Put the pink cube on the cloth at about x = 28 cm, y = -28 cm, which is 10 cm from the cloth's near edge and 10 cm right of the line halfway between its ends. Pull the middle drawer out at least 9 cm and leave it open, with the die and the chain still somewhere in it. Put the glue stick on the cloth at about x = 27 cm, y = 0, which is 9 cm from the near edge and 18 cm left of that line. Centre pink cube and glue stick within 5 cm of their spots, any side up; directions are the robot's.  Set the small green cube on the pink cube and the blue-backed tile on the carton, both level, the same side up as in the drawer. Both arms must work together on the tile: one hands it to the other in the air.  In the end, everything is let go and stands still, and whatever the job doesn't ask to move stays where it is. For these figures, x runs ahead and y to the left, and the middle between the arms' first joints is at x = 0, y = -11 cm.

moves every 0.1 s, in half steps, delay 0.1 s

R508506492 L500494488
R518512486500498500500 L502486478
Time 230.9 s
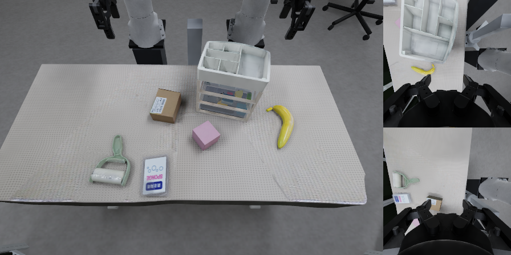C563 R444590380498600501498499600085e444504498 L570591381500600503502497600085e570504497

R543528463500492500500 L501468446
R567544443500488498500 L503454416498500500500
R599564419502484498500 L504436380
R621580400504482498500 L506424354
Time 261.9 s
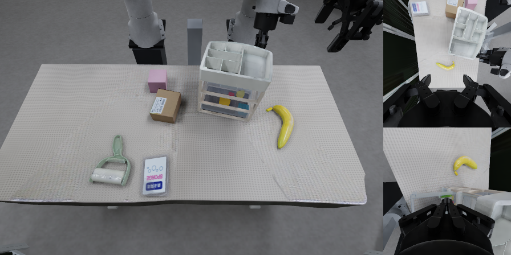C563 R563633389494587452481452415001e473507432 L571567341500600499503501600085e570496461

hold
hold
hold
hold
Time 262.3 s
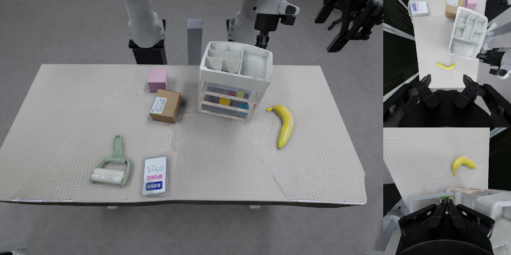C563 R563633389494587452479451415001e473508431 L571567341500600499503501600085e570496461

hold
R500506500
R500512498
R500522496
R500532496498500502499
R502532498
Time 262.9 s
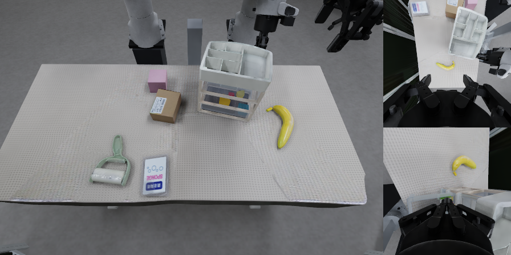C563 R563634388494587451479451415001e473508430 L571567341500600499503501600085e570496461

R504530502
R508522506502498500499
R508514506
R508508504
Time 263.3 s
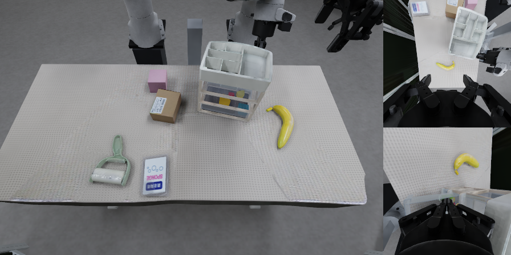C563 R562638388494587451480451415001e475510428 L571567341500600499503501600085e570496461

R508504504
R506504504
R506504504
R506504504
R506504504
R506504504
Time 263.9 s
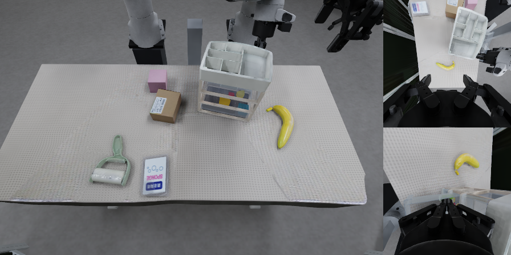C563 R563639388494587451480451415001e475510428 L571567341500600499503501600085e570496461

R506504504
R506504504
R500504508
R496504510
R492504514504500498499
R488502516
R488502516
R488502516
R488502516
R488502516
R486502514
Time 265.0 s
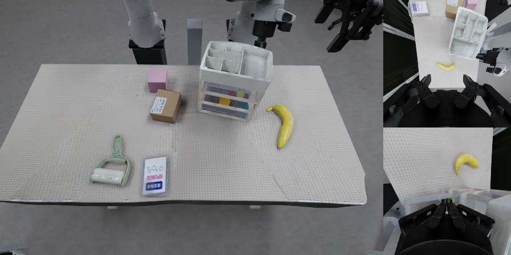C563 R563639388494587451480451415001e475510428 L571567341500600499503501600085e570496461

R486502510
R488504506
R492502502
R494502498
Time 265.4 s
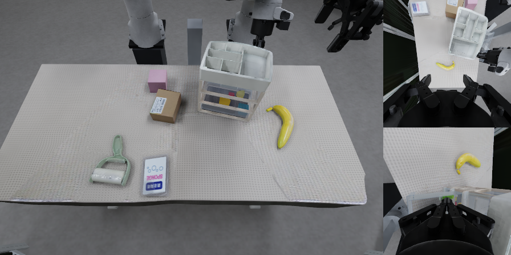C563 R562639390495587452480452415001e474509429 L571567341500600499503501600085e570496461

R498504498
R498504496
R500502496
R500502496
R500502498
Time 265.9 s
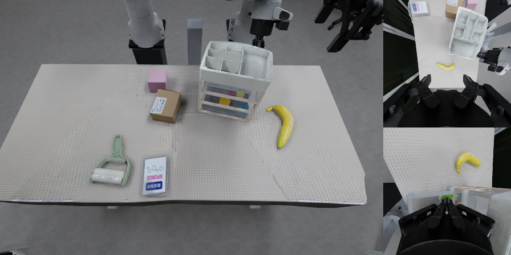C563 R561639390495588452479452415001e474509430 L571567341500600499503501600085e570496461

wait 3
R500496500
R500488502
R508486496
R518484490
R522492488
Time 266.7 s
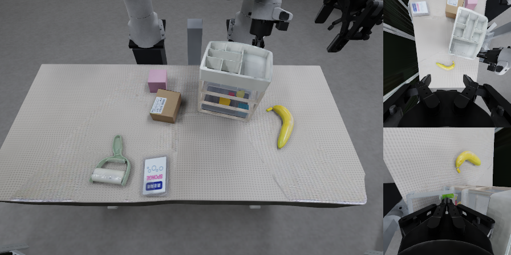C563 R561639390494588453478453415001e474509430 L571567341500600499503501600085e570496461

R524500488
R524502490500496502499
R524506492
R522506492
R522506492
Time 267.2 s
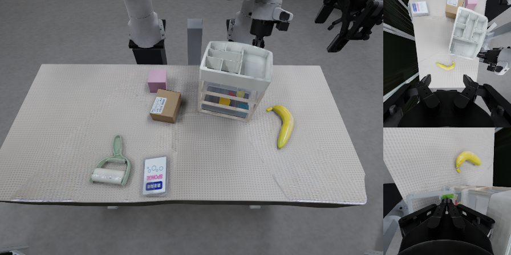C563 R561639390494588453477453415001e474509429 L571567341500600499503501600085e570496461

R520506492
R520506492
R512506496500494502499
R504506500
R490504506502496502499
R478504510
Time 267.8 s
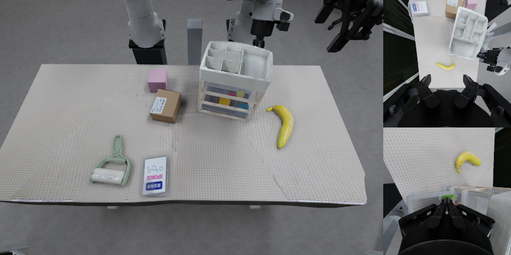C563 R561639390494588453478453415001e474509429 L571567341500600499503501600085e570496461

R472504514
R464504515
R468504514
R478504510
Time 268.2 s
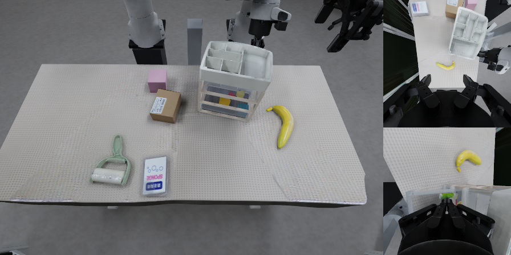C563 R559639391494588453478453414001e473508430 L571567341500600499503501600085e570496461

R484504508
R490502506
R494502506
R496500506
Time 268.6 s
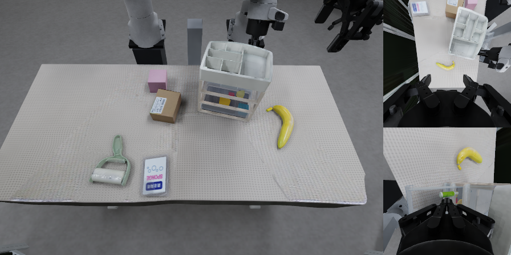C563 R557639391494588453479453414001e473508431 L571567341500600499503501600085e570496461

R496500504
R498498504
R502494498
R504490496
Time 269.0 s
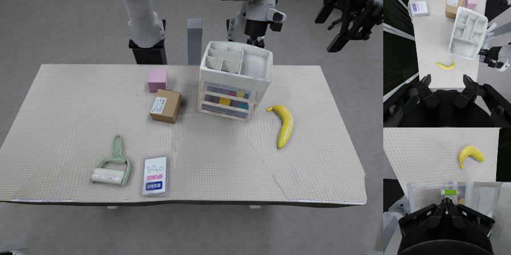C563 R556640392494589455479454414001e472507431 L571567341500600499503501600085e570496461

R504490494
R504490496
R504490496
R504492498
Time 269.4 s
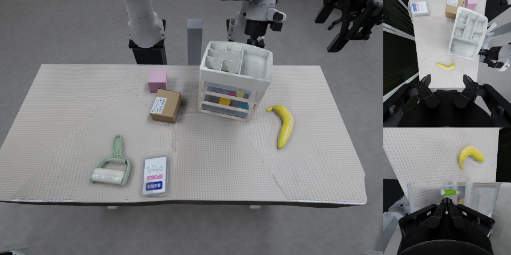C563 R557640392494589454479454414001e472507431 L571567341500600499503501600085e570496461

R502494498
hold
hold
hold
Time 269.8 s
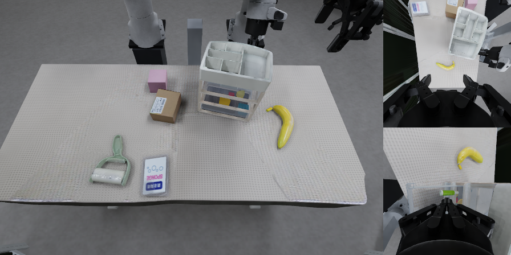C563 R557639392494589454479454414001e472507432 L571567341500600499503501600085e570496461

hold
R500494502
R500488500
R514484494
R526484488
R536488483
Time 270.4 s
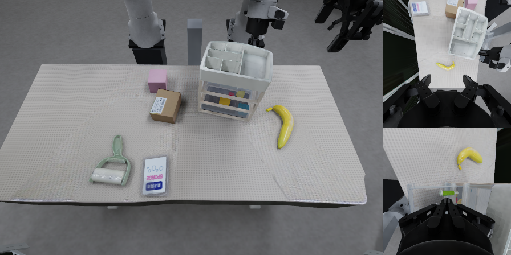C563 R558638391495589454479454414001e472507433 L571567341500600499503501600085e570496461

R542496481
R532512488
R524526494
R514534500
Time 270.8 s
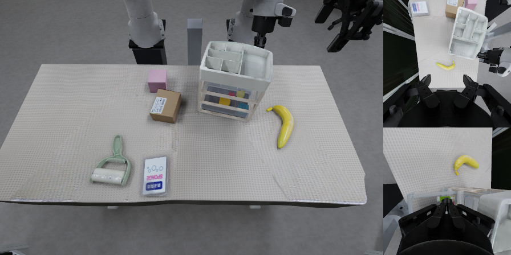C563 R562635389497589454479454414001e473507432 L571567341500600499503501600085e570496461

R508532500
R506526498
R504518494
R504512492
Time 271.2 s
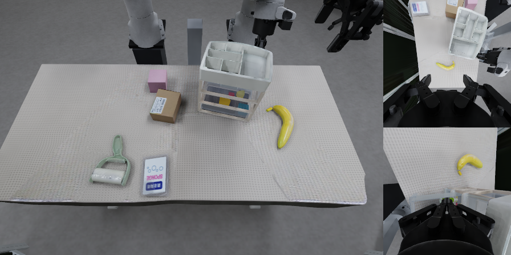C563 R563638390496590456479456413001e474509429 L571567341500600499503501600085e570496461

R504510492
R498510494
R492510500
R482510506
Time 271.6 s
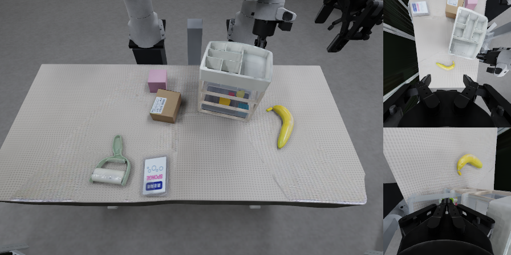C563 R563638390495589455480455413001e474509429 L571567341500600499503501600085e570496461

R472506510500502498499
R462506513
R454506517
R452508519
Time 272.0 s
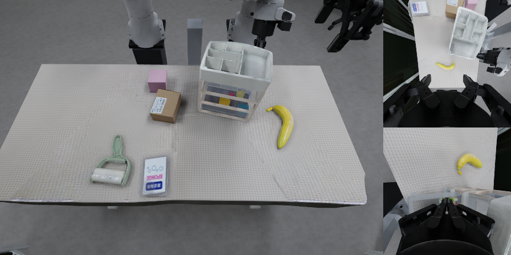C563 R562638390495589454481454413001e474509430 L571567341500600499503501600085e570496461

R454508519
R464506515
R470508512504504496499
R476508510504504496499
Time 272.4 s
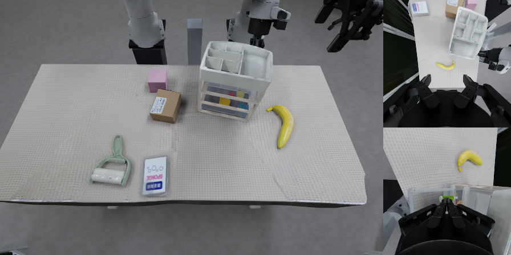C563 R559638391494588454481453414001e473508432 L571567341500600499503501600085e570496461

R480506508504504496499
R482506508504504496499
R482506508504504496499
R482506508
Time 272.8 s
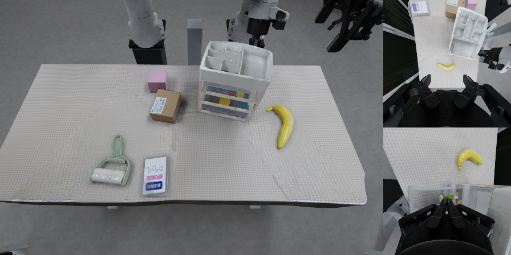C563 R558639391495589454481454413001e473507432 L571567341500600499503501600085e570496461

R484506508
R488506508
R490506508
R492506506
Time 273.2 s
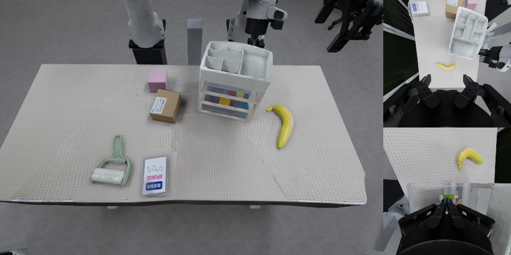C563 R557639392495589454479454413001e472506433 L571567341500600499503501600085e570496461

R496506506
R498506504
R500506504
R502504504
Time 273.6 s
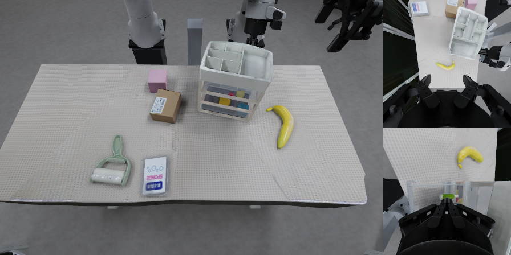C563 R556639392495589454479454414001e472506433 L571567341500600499503501600085e570496461

R502504504
R502504504
R502494502
R500484502
R488470512504498498499
R478456522506496498499
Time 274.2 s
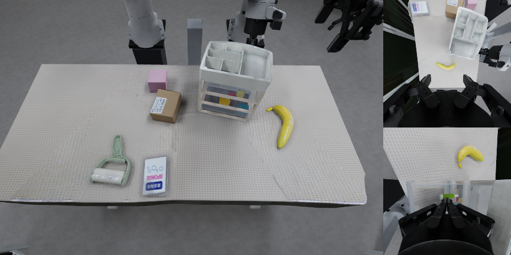C563 R555639392494590456477456413001e471506434 L571567341500600499503501600085e570496461

R445452535512496500499
R417450539514496502499
R389454540518496504499
R371460538518496504499
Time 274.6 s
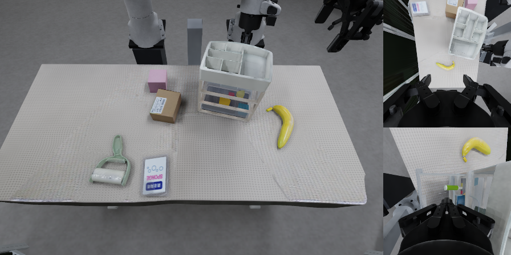C563 R549636399495594467475466409001e466502443 L571567341500600499503501600085e570496461

R378468530512494504499
R392476524506492502499
R424484515498492500499
R452490513496492500499
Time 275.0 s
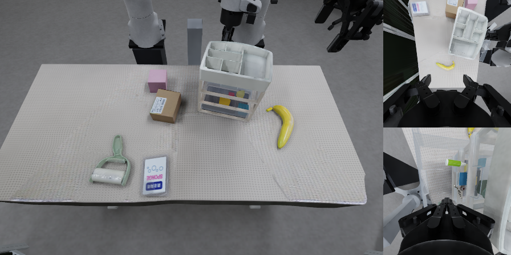C563 R531634404492597477474476407001e460497461 L571567341500600499503501600085e570496461

R480492508496490500499
R496490506498490500499
R508490504498490498499
R512488504500492498499
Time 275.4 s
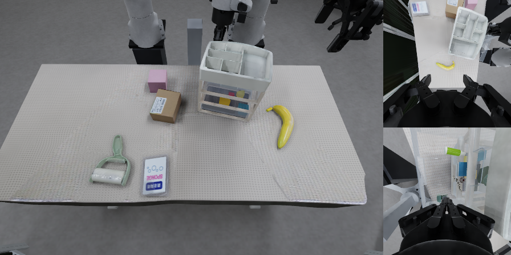C563 R526634404492597476474475407001e457497467 L571567341500600499503501600085e570496461

R512490504500492500499
R510490504500492500499
R510490502498492500499
R508492502
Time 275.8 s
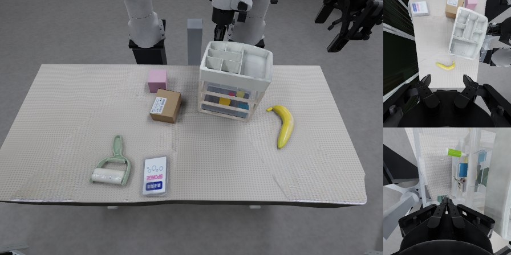C563 R526634405493597476476475406001e457497467 L571567341500600499503501600085e570496461

R506494500
hold
hold
hold
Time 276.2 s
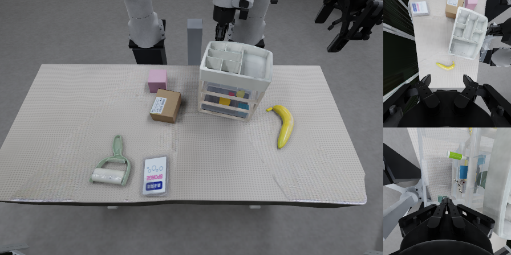C563 R527633405494597475478474406001e457497468 L571567341500600499503501600085e570496461

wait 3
R498510500
R498520500
R498528500
R498534500
R500534502
R504530504
R504524504
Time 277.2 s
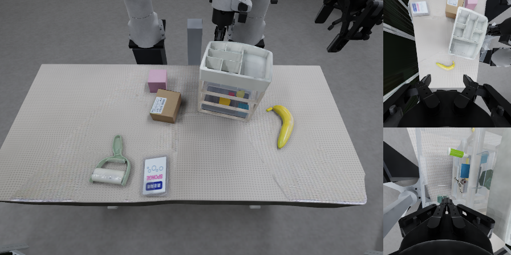C563 R526636405493596475479474406001e458497465 L571567341500600499503501600085e570496461

R506516504
R506512502
R506508502
R506508500
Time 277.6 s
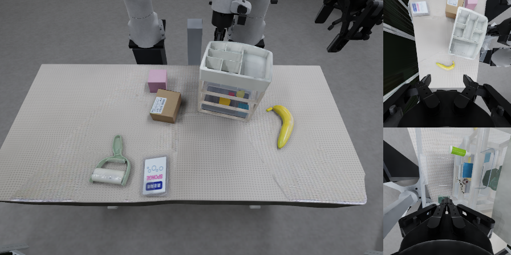C563 R526637405493597475479474406001e458497464 L571567341500600499503501600085e570496461

R506508500
R504508500
R504506502
R502504502
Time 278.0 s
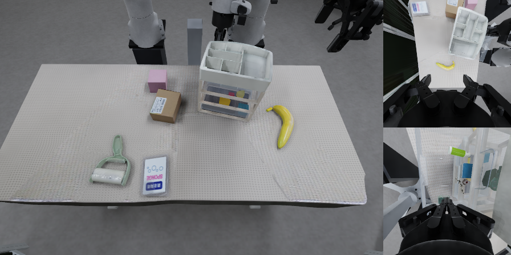C563 R526638405494596474478473406001e459497463 L571567341500600499503501600085e570496461

R502504504
R502504504
R510504502
R518504500
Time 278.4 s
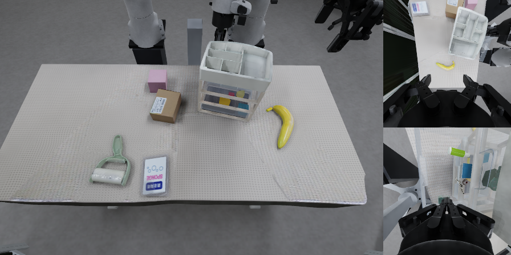C563 R527638405494596474478473406001e459497463 L571567341500600499503501600085e570496461

R530504498
R538504495
R544504493
R544506491
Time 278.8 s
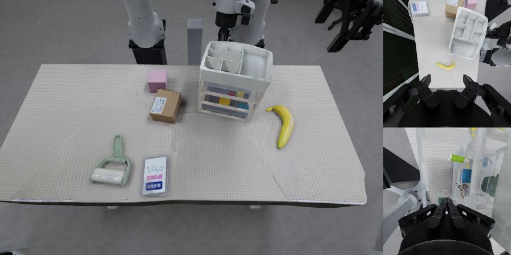C563 R531638404495596473478473406001e460498459 L571567341500600499503501600085e570496461

R540506493504502504499
R538506495504502506499
R526504504504502506499
R516504510502502506499
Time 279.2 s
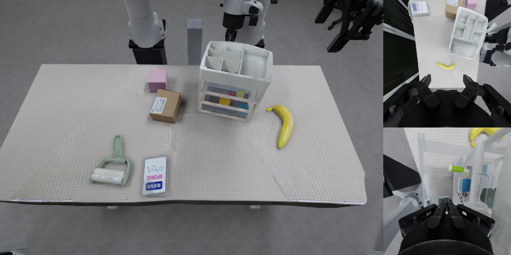C563 R538638403497597474477474406001e462498453 L571567341500600499503501600085e570496461

R506504510502502506499
R498504508500502508499
R494502506500500508499
R492502504500500508499
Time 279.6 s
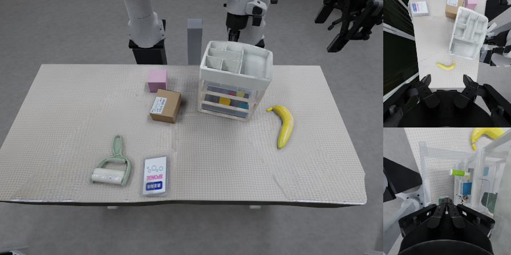C563 R540638403497597475477475406001e463499450 L571567341500600499503501600085e570496461

R492502504500500506499
R492502504500500506499
R492502504500500506499
R492502506
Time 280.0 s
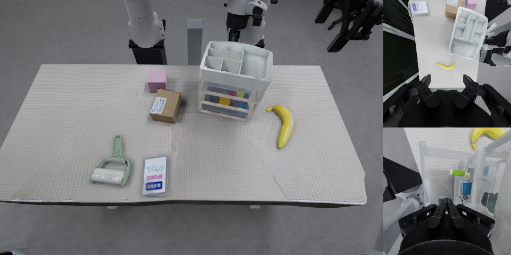C563 R540638403496597475477475406001e463499450 L571567341500600499503501600085e570496461

R492502506
R494502504
R494502502
R496502500
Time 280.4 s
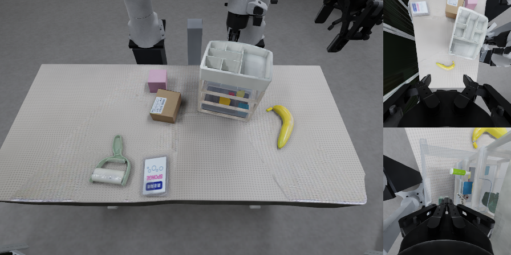C563 R540638404494597475478474406001e463499450 L571567341500600499503501600085e570496461

R496502500
hold
hold
hold
R498492498502500500540
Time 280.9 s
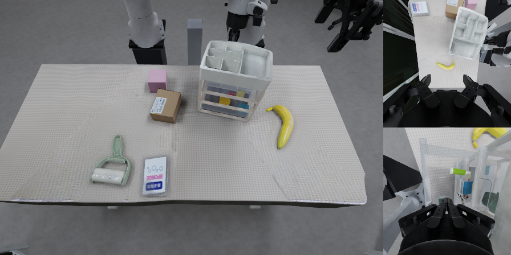C563 R539638404494597475478474406001e463499450 L571567341500600499503501600085e570496461

R498482498502500500540
R496470500502508498538
R494458500500512496528
R484444504498534490519
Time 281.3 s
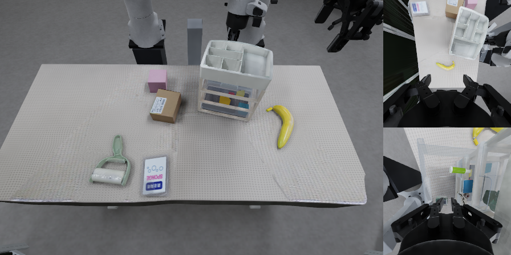C563 R539638405493597478473477406028e463499452 L571567341500600499503501600085e570496461

R474432510496552486510
R462418513494574482500
R454406513492592478500
R460412509492602478500
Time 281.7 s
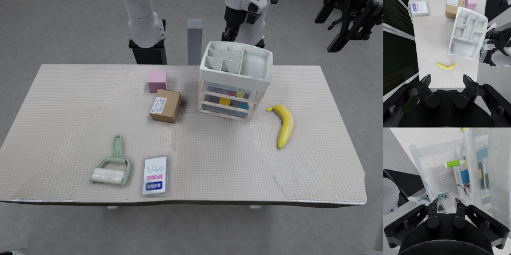C563 R536632408493599486446484418043e460498461 L571567341500600499503501600085e570496461

R466424503492608478500
R484452494494610480500
R500478486496612480500
R518506478500604482500
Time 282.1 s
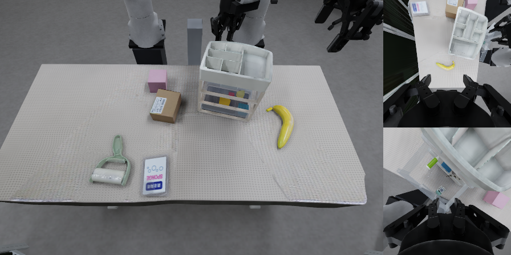C563 R532624411495599489409491459043e455498474 L571567341500600499503501600085e570496461

R530524470502598486500
R542530467502582486500
R551530465502568486500
R550522467500548488500
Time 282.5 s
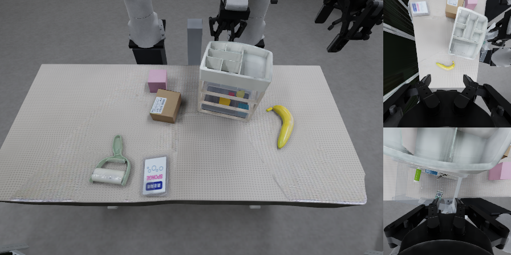C563 R532628409495600493400495507043e458498471 L571567341500600499503501600085e570496461

R544512471500534490500
R538502475498520492500
R532494480496510492500
R528490480492502492500
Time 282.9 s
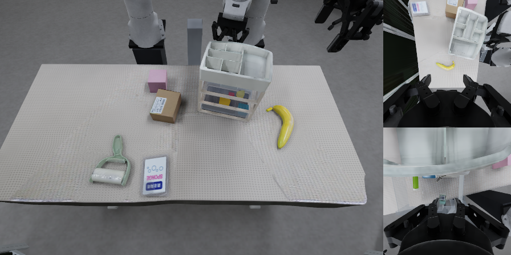C563 R535632408495600497403496525043e461498462 L571567341500600499503501600085e570496461

R524488480492500494500
R522486480492498494500
R520486480492498494500
R516488482492498494500
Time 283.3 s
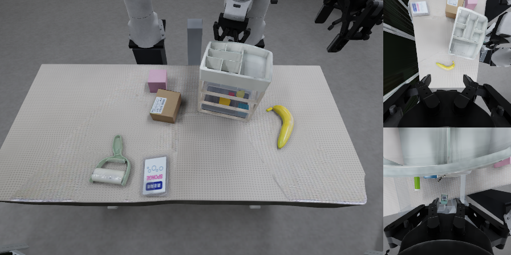C563 R537632407497600497403498526043e461498461 L571567341500600499503501600085e570496461

R510492486494498496500
R502496494
hold
hold
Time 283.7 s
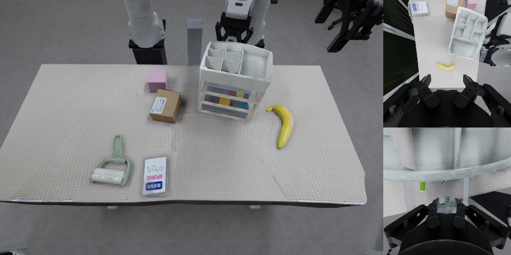C563 R539631405499600494403500525043e461498461 L571567341500600499503501600085e570496461

hold
hold
hold
hold
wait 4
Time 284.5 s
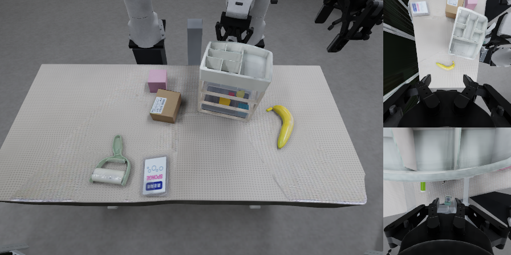C563 R539630405499600494403501525043e461498461 L571567341500600499503501600085e570496461

hold
hold
hold
hold
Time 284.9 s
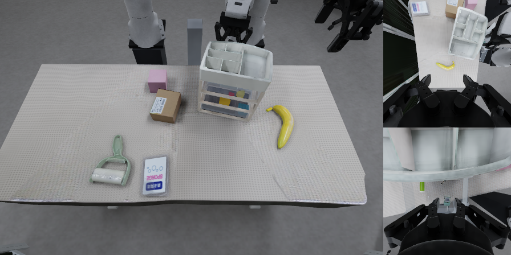C563 R538631405498600493403500525043e461498461 L571567341500600499503501600085e570496461

hold
R514500496502504500500
R526500492502510500500
R544500485502522500500
R562502481504532500500
R548504491506540500500
R526506506510546500500
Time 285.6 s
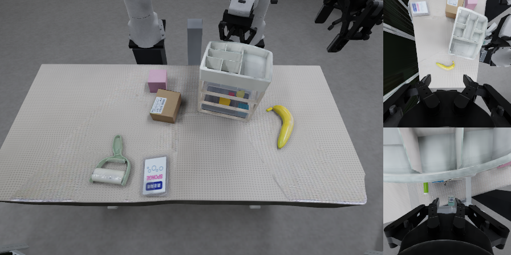C563 R542630404498600490406502534043e462498459 L571567341500600499503501600085e570496461

R490506522510544502500
R463504535508542504500
R457500535504532506500
R454496529500524506500
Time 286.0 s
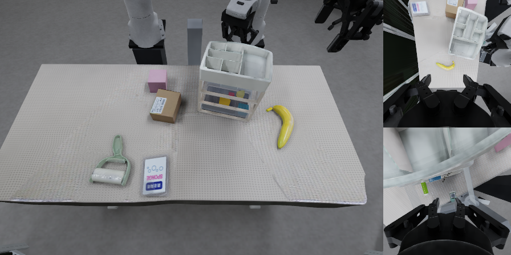C563 R543631407499600495415501552043e462498456 L571567341500600499503501600085e570496461

R466492519498516506500
R478492510498510506500
R486492506500506504500
R492496506502506504500
